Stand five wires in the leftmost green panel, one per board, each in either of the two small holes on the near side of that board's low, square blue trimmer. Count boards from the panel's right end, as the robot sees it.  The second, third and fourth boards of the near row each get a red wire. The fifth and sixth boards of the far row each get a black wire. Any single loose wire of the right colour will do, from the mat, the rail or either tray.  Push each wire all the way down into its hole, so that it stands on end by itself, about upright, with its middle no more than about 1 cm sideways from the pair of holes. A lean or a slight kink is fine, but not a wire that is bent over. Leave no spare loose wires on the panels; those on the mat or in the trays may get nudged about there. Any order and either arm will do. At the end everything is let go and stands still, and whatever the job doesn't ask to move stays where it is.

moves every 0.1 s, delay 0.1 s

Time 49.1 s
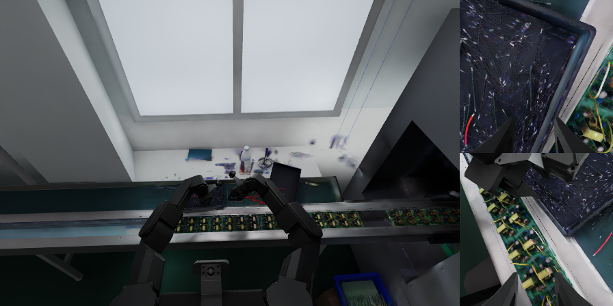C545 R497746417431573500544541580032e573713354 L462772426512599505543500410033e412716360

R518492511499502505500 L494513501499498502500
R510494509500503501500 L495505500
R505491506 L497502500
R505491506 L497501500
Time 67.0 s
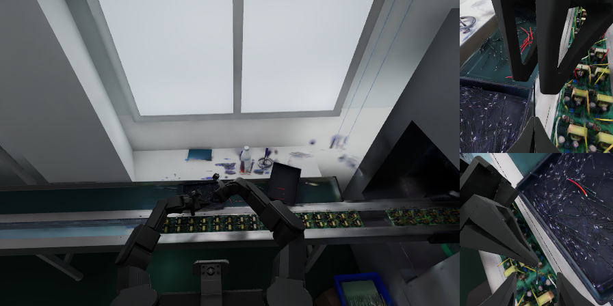C545 R471755417429570501544544579033e557715360 L467761416587542526529500404000e389732340

R497506499499500500485
R496508498500500500492
R496509498
R497509497
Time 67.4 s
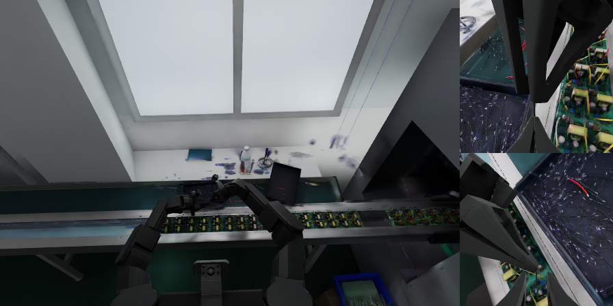C545 R469757417428570501544544579017e556716360 L467761416587542526529500404000e389732340

R497507498
R498504499
hold
hold
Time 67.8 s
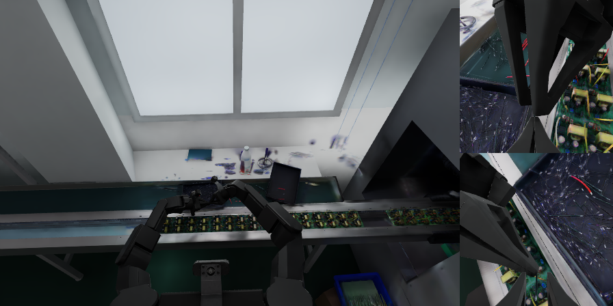C545 R468758417428570501544544579017e555717360 L467761416587542526529500404000e389732340

hold
hold
R500501499499500500483
R500500500500500500483
R500500500500500500495
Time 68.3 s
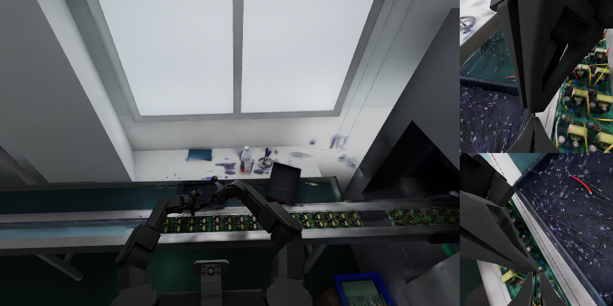C545 R468759417428570501544544579003e555717360 L467761416587542526529500404000e389732340

hold
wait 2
L500499500500500500514
L500499500500500500514
L500499500500500500511
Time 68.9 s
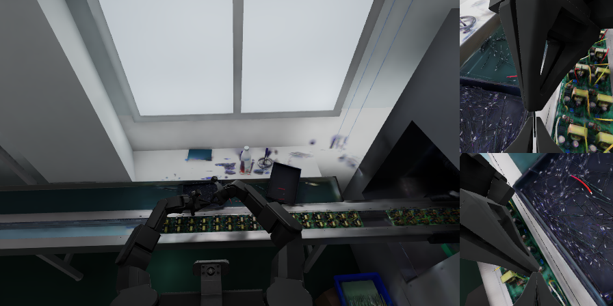C545 R468759417428570501544544579000e555717360 L467762416587542526529500404007e389732339

hold
hold
hold
hold
L494498499500500500513
